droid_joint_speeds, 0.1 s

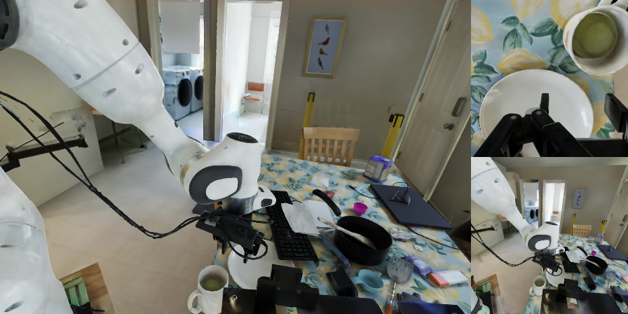R joints -1 -8 -10 -152 -2 146 -33, 414 -73 150, 1 0 -100, -42 91 -1, 58. Camera 91 -407 655, 61 67 -41, 76 -65 6

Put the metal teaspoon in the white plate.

[-0.05, 0.35, -0.03, 0.32, 0.11, 0.03, -0.53, 0.40]
